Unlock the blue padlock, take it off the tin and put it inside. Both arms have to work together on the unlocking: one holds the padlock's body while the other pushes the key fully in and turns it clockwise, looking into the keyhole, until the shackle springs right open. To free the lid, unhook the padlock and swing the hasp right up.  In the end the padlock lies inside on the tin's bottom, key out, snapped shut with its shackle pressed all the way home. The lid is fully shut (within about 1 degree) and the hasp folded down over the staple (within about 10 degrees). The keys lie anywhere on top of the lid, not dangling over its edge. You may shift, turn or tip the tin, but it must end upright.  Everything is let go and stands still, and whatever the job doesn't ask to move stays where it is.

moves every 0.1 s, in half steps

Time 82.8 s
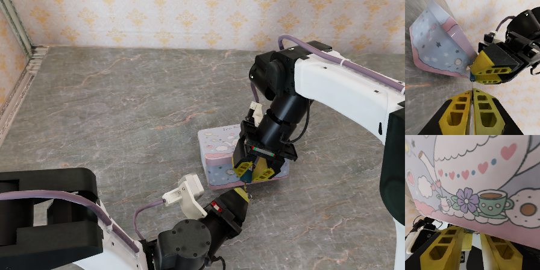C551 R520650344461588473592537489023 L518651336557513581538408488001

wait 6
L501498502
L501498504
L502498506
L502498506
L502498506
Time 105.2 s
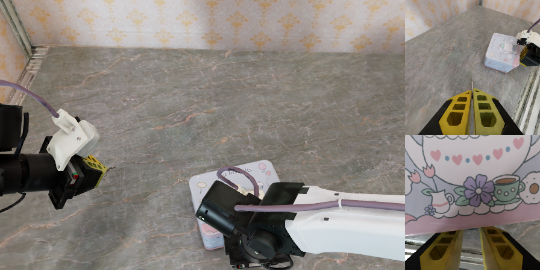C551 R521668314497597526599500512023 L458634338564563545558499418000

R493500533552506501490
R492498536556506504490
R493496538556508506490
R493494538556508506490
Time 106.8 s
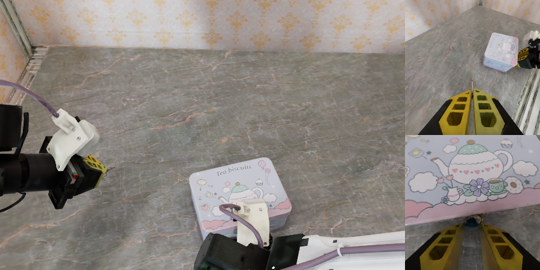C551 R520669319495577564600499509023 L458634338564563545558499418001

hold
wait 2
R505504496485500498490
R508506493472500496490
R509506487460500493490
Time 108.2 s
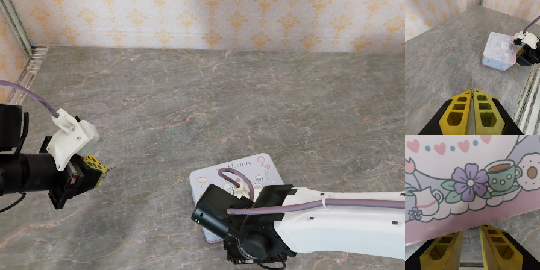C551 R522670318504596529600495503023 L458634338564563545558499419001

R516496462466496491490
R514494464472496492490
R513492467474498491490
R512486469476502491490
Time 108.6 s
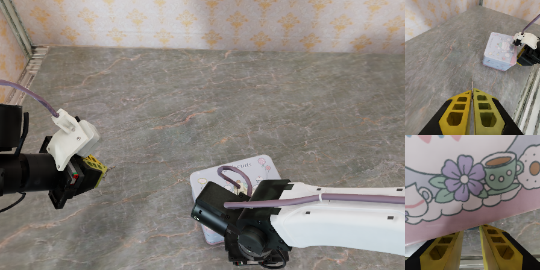C551 R523670316507597524600492503023 L458634338564563545558499419001

R510480470478504488490
R508476470482506489490
R508476472484508488490
R509478474491504492490
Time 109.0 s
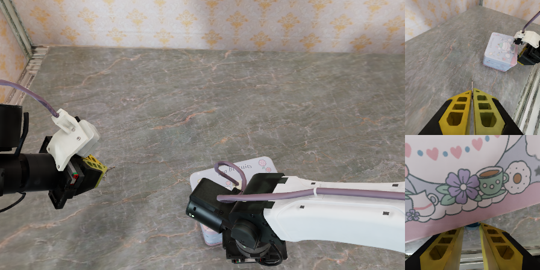C551 R523668315511597521599489501023 L458634338564563545558499419001

R508480479498502494490
R510486484510498499490
R514490490518496505490
R517494493526492511490
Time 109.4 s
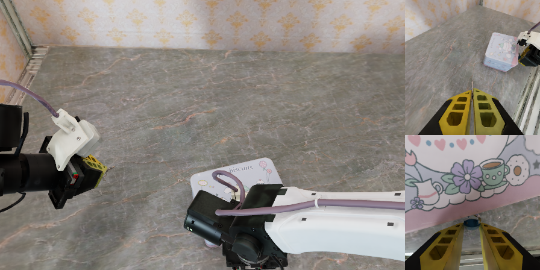C551 R524668314511595528599488503023 L458634338564563545558499419001

R511494501531490518490
R502494506531488520490
R497494509534486521490
R492492509524488516490
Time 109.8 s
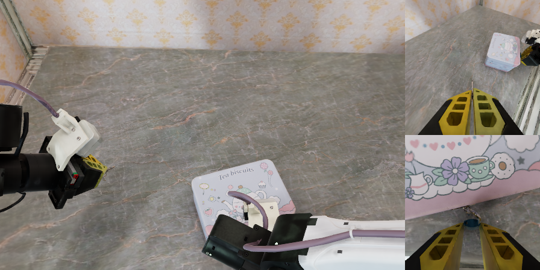C551 R526670313502590544600495506023 L458634338564563545558499419001

R490488507514490510490
R490486507506494506490
R492488502502494506490
R496490499501494504490
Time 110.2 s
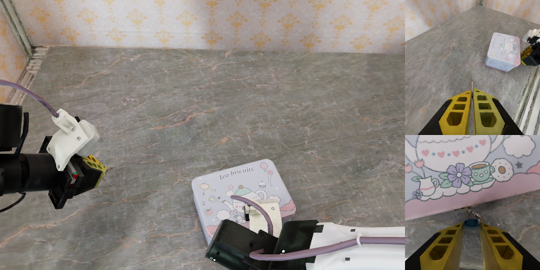C551 R526669314499588548600497507023 L457634338564563545558499419001

R496490499499494502490
R498492499
R498494499
R499498496
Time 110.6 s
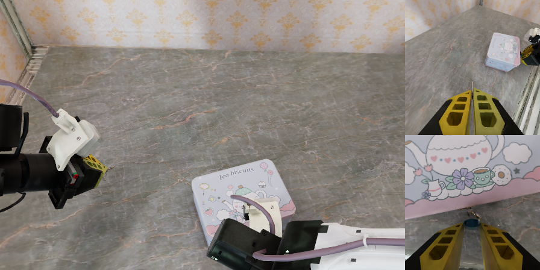C551 R525668315498588548600498509023 L457634338564563545558499419001

R499500496
R499500496
R499500496
R499500496
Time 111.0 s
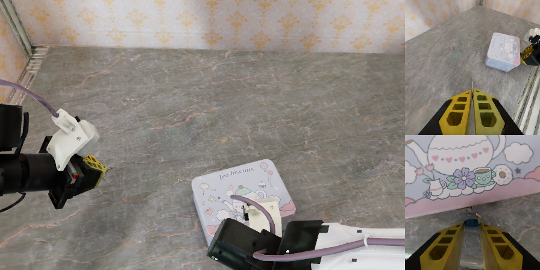C551 R525668314497588548599498510023 L457634338564563545558499419001

hold
hold
hold
hold
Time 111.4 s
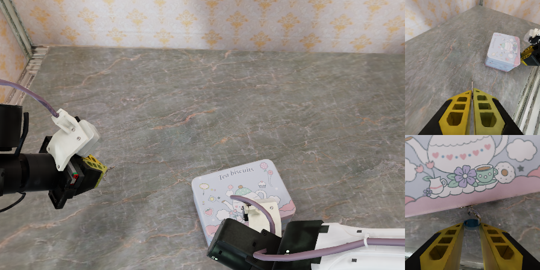C551 R525668314497588547599498510023 L457634338564563545558499419001

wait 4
R501500504513498502490
R502502508526494505490
R507504510537492505490
R508508514544490506490
R506506519548492506490
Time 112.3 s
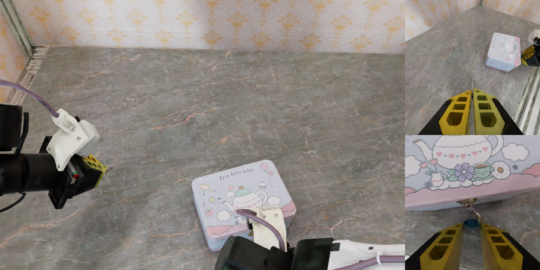C551 R526669314492581558599499515023 L457634338564563545558499419001

R503502522550492508490
R501494523548494508490
R501486523545494509490
R498474520534498509490
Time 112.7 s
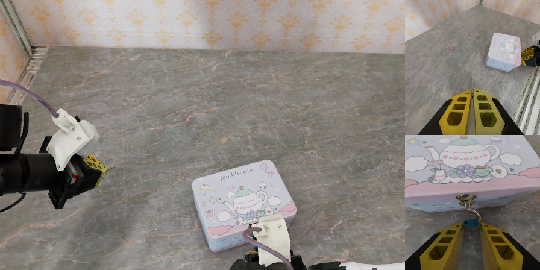C551 R527670315487570570598498520023 L457634338564563545558499419001

R498468515525500507490
R499464511518502505490
R502466508513502502490
R504468505510502499490
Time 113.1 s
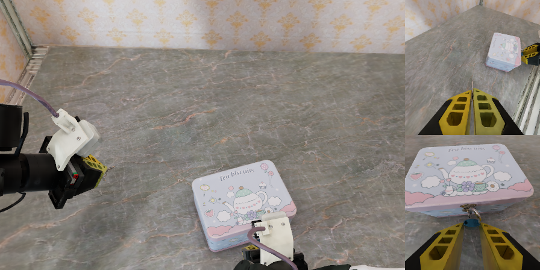C551 R526665316484565574598501520023 L457634338564563545558499419001

R506468505508502498490
R506476505507502496490
R507486504507502496490
R507494504506502494490
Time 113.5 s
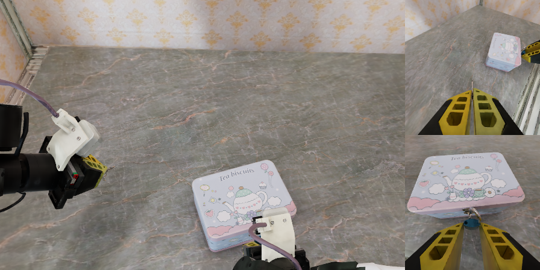C551 R526662316484565574598501520023 L457634338564563545558499419001

R505496503507502496490
R504494505508502498490
R502492506508502498490
R501494504506502498490
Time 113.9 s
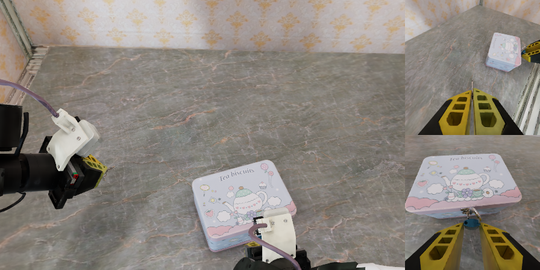C551 R527662316486564576598499519023 L457634338564563545558499419001

R501496502
hold
hold
hold
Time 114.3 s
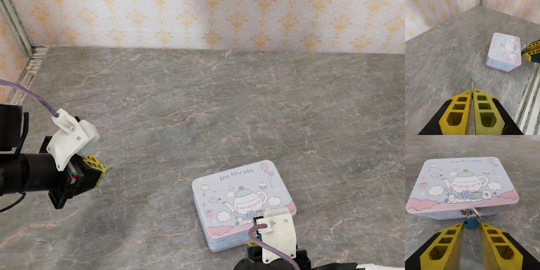C551 R527661316486563577598499519023 L457634338564563545558499419001

hold
hold
R499494496485496498490
R499486490468492497490
R499480484453486497490
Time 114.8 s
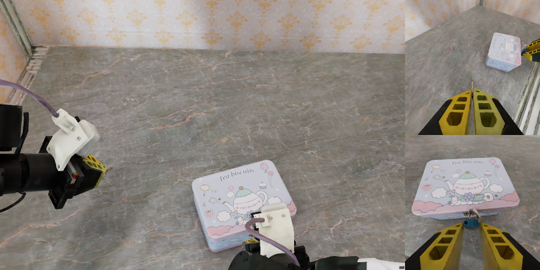C551 R526659317485567573598500520023 L457634338564563545558499419001

R504480478446484495490
R508494470439480493490
R509504466436476490490
R507510469435474493490
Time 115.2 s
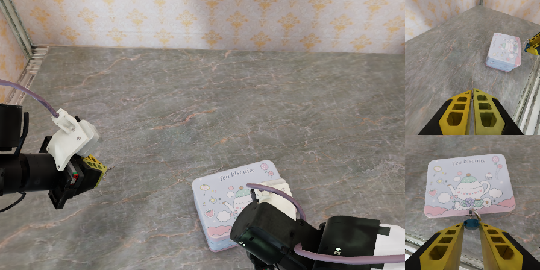C551 R526654318484582555597504523023 L457634338564563545558499419001

R501514468433474493490
R497518470434472495490
R495516468432472498490
R495510468433472499490
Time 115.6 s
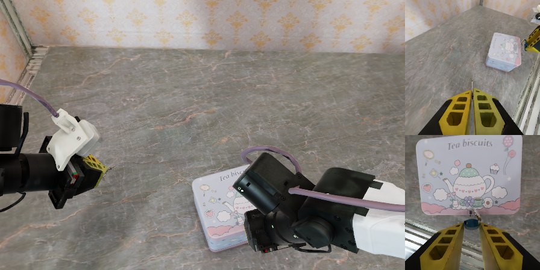C551 R526654319484594529596507527023 L457634338564563545558499419001

R493506469434472501490
R492504467432472504490
R493502464432474504490
R495500464430476504490
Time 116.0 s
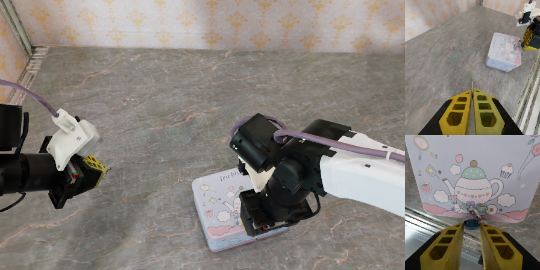C551 R525654321485599503593513533023 L457634338564563545558499419001

R497496461430476504490
R499498461435482501490
R502500458443486497490
R505504455457496488490
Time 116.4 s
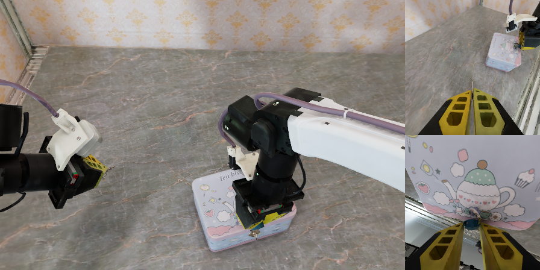C551 R524654322490598481591517537023 L457634338564563545558499419001

R508508458470504478490
R509510460477508478490
R512514463486514469490
R513518469492518459490
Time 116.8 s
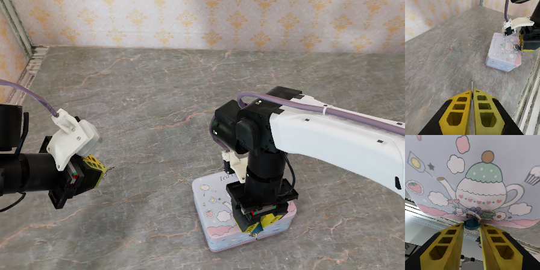C551 R524655320499598478593509536023 L457634338564563545558499419001

R517514472491516465490
R516512476491514476490
R519512480490514486490
R517510480488512489490
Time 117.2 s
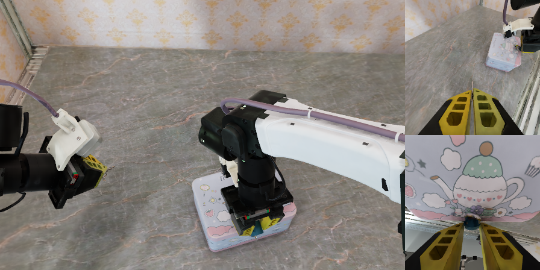C551 R524656320507598480594500533023 L457634338564563545558499419001

R514510479487508491490
R514510479487508491490
R513510479488506493490
R511510482488504495490
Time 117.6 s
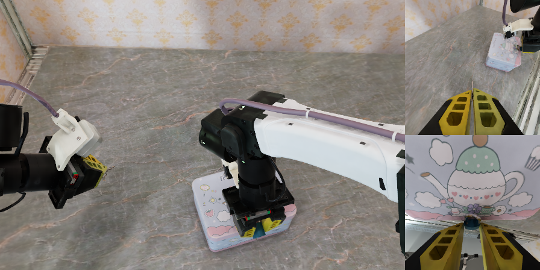C551 R525656319509597477595498530023 L457634338564563545558499419001

R508508485491502497490
R504508486493502498490
R502506491
R500502494
